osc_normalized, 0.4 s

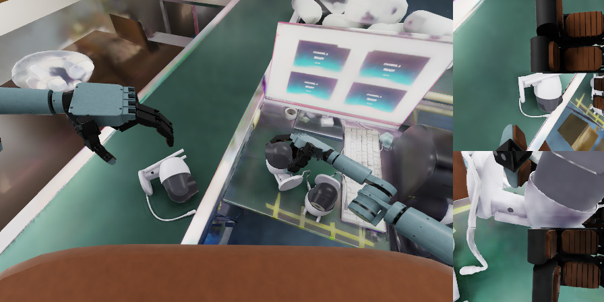R 479 -170 96, -43 49 -76, -90 -28 33, 80, tips -68 -62 114, -98 -160 117, -73 -168 115, -14 -81 61, 5 -91 52. L 378 234 301, -18 15 -97, 60 -77 -23, 119, tips -78 57 118, -107 190 104, -82 202 100, -12 82 61, 8 91 52. Base. Camera 62 3 692, 62 2 -79, 1 -100 -1

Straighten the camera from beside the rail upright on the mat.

[-0.012, -0.018, -0.025, 0.004, 0.007, -0.003, 0.55, 0.000, 0.000, 0.000, 0.000, 0.000, 0.000, 0.000, 0.000, 0.000, 0.000, 0.000, 0.000, 0.000, 0.000, 0.000, 0.000, 0.000, 0.000, 0.000, 0.000, 0.000, -0.62, 0.000, 0.000, 0.000, 0.000, 0.000, 0.000, 0.000, 0.000, 0.000, 0.000, 0.000, 0.000, 0.000, 0.000, 0.000, 0.000, 0.000, 0.000]
